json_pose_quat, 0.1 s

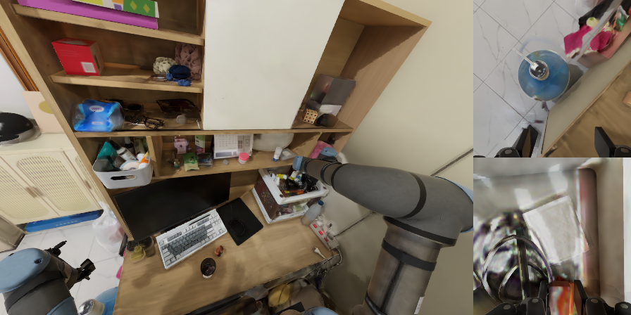R 535 -724 264, 1 0 -100, -100 8 -1, 29. L 334 379 222, 12 12 -98, 70 -71 0, 65. Camera 76 0 971, 72 -33 -61, -29 -94 15
{"right": {"position": [0.535, -0.724, 0.264], "rotation": [0.004, -0.679, 0.735, -0.004], "gripper": 0.029}, "left": {"position": [0.334, 0.379, 0.222], "rotation": [0.034, -0.921, -0.379, -0.082], "gripper": 0.065}}

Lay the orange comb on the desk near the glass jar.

{"right": {"position": [0.534, -0.724, 0.261], "rotation": [0.002, -0.679, 0.734, -0.001], "gripper": 0.000}, "left": {"gripper": 0.064}}
